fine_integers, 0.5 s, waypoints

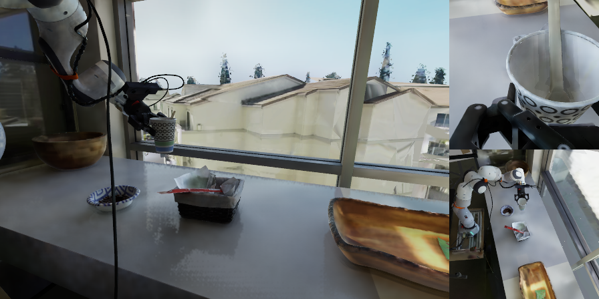R 543 98 225, 1 -87 -49, -100 1 -4, 78. Camera -7 -470 343, 84 49 -23, 51 -86 1
54306,9818,22517,15533,-16049,9540,7812

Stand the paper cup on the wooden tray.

53976,10313,25594,15561,-15658,9353,7761
